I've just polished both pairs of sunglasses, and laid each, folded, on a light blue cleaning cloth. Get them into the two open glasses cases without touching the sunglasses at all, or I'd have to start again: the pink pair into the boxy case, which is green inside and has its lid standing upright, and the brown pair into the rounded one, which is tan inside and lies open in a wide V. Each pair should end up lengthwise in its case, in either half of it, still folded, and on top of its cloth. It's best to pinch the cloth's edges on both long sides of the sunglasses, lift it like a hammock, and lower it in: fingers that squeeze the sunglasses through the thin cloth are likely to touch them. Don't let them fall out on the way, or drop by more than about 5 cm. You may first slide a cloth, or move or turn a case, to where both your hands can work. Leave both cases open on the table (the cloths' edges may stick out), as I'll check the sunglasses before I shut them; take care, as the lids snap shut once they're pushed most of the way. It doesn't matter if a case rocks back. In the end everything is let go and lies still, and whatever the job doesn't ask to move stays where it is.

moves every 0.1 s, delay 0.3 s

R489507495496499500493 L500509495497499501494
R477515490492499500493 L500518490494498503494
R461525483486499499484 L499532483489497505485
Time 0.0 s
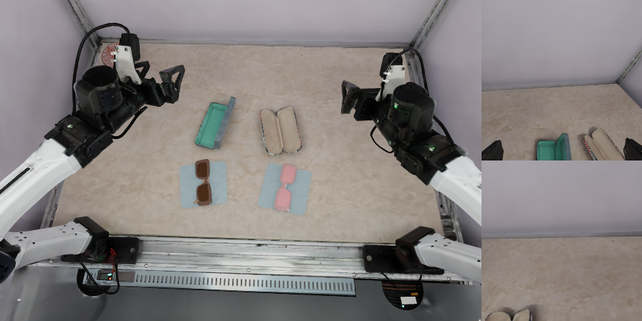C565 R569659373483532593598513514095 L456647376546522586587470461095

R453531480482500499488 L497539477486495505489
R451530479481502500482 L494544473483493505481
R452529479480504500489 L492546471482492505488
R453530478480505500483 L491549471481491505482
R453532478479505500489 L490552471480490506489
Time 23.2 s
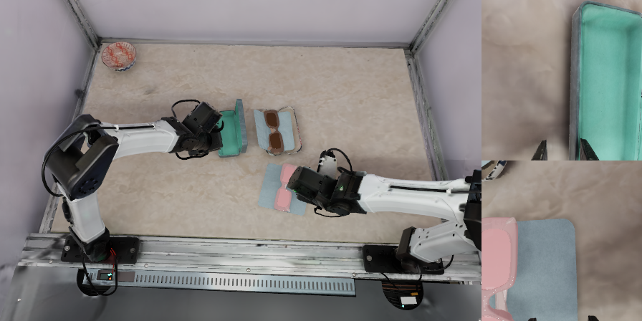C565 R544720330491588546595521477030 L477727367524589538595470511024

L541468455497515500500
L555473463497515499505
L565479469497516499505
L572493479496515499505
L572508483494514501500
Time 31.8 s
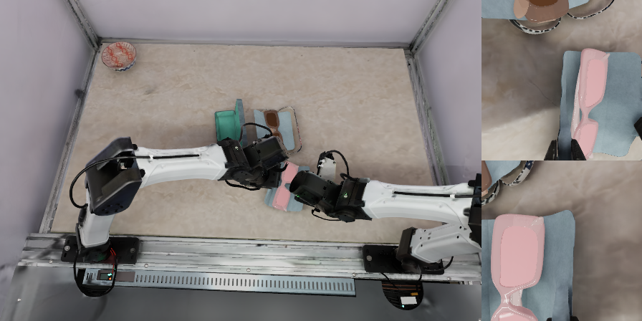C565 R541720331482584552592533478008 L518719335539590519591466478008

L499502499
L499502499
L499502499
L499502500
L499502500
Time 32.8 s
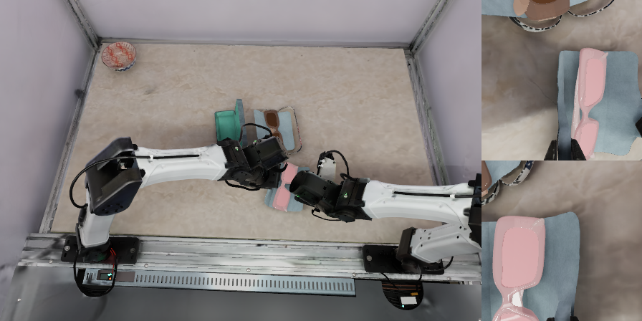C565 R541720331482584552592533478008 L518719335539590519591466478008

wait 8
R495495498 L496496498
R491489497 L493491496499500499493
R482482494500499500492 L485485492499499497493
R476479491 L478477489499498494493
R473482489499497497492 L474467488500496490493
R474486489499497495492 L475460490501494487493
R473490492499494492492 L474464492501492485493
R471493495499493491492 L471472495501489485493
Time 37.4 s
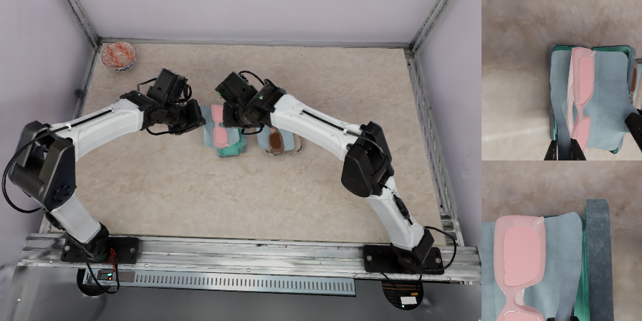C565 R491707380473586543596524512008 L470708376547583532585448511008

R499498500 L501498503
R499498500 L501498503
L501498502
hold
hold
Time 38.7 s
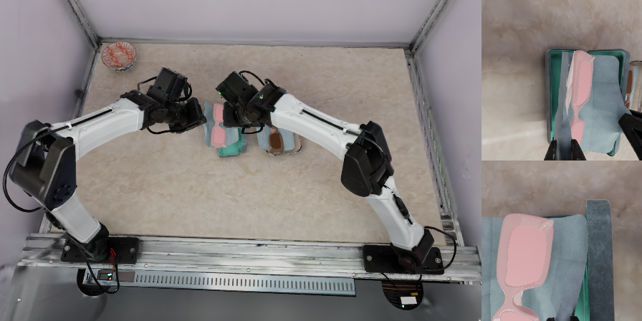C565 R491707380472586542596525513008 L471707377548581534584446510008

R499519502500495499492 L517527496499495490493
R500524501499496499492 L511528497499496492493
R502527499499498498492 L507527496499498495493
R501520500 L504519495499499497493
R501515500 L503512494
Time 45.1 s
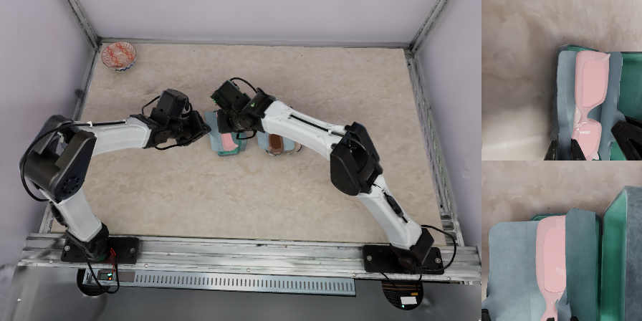C565 R487718382471586542595522520008 L472722377555574539575436518008

R502503498 L502496500
R501502499 L501498500
R501502499
R501502499
R501502499
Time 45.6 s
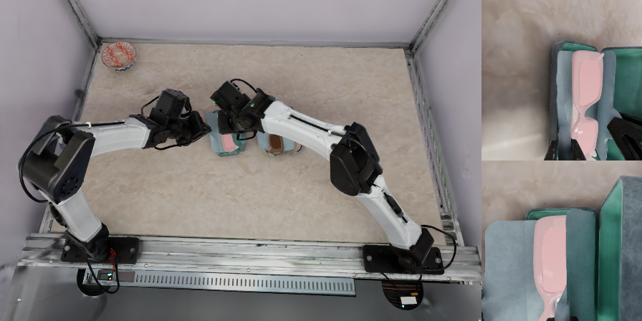C565 R487718381472587541596522519008 L473721377556573538574435516008

R501502500
R501502500
R501502500
R501502500
R501502500
R501502500
R501502500
R500502499499500500514 L500500500500500500514
R499502499499500500512 L500500500500500500513
R500492497499500500511 L496494500500500500511
R500482495 L491489499
R504466493 L488479496500500501500
R507451493502500503500 L485473492499500502500
R521440493503500505505 L486470483499499506506
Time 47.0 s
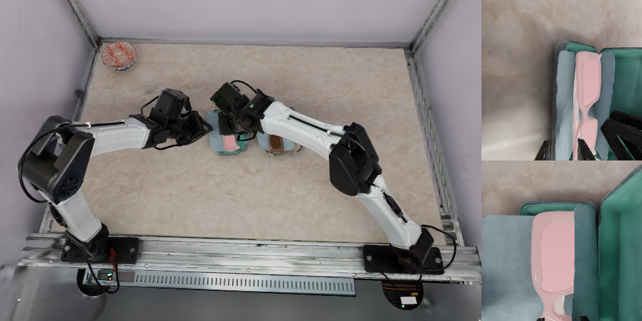C565 R488720380474588540596520519020 L473720377557573539574434515020

R533427494504500507505 L487469477498498509506
R548423493505500509509 L487469472498497513509
R553424496506500511506 L486470469498496515506
R560438498506500510509 L486472468499496516510
R559449498506499510506 L482474468499494517506
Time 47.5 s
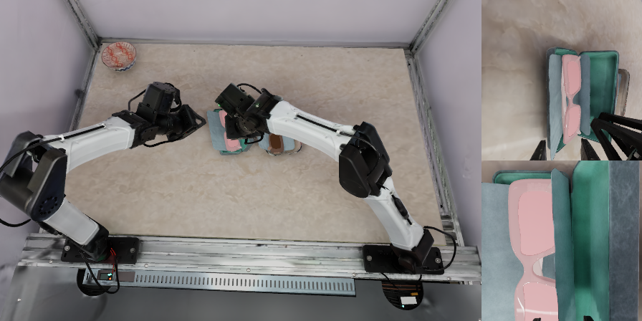C565 R495714374478590536597516519025 L468707374555572543575435514026

R556459496506498510510 L480479468499493518510
R554464494506497511506 L480482469499492518506
R545467496506496511507 L480487473499492517507
R536469499507496511500 L481490478499492515500
R516473503507496509500 L484495488499493511500
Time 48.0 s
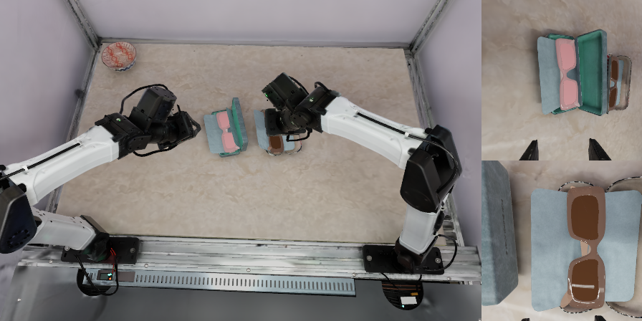C565 R525700367476590538597519515041 L465695360541578547585448512042

R502479504506496508500 L488497495499494508500
R494481505505496507500 L491498500499495505500
R493483505505496506500 L495497501499496503500
R494483505505497506500 L497496502499497502500
R495483505505497506500 L498495502499497502500
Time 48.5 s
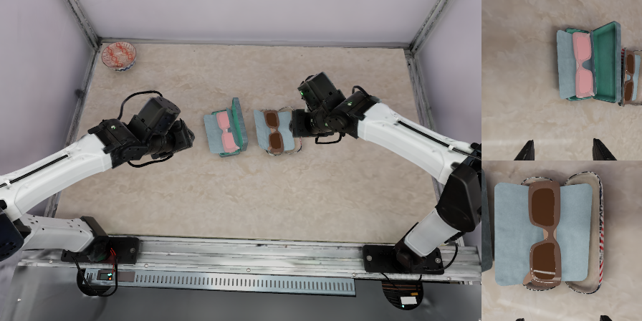C565 R535696365473588539596523516044 L460693354530582549590458515044

R496484505505498506500 L499496502
R498486504504499504500
R499491503502500503500 L499504499
R500497501 L500506499
L501505500
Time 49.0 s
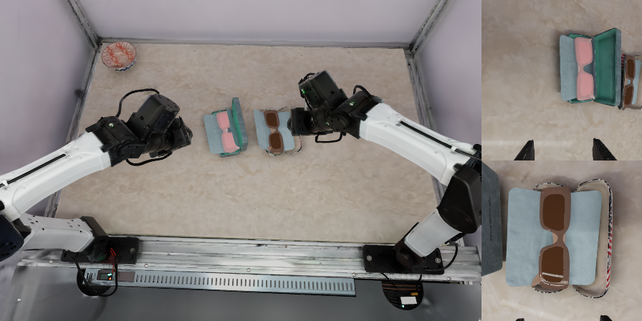C565 R534693366468585542595526519044 L460691355528582550589458517044

L501503501
hold
hold
hold
hold
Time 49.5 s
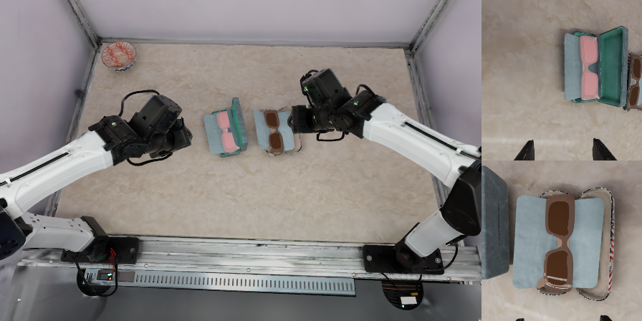C565 R534692367467584542594527520044 L459692354526583549590461519044

hold
hold
hold
hold
hold
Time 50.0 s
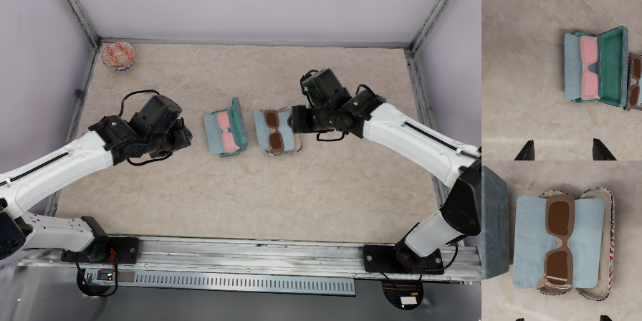C565 R534692367467584542594527520044 L459692354526583549590461519044

hold
hold
hold
hold
hold
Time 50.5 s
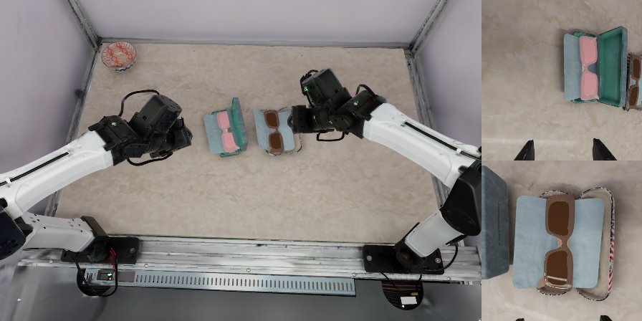C565 R534692367467584542594527520044 L459692355527583549590460519044

done
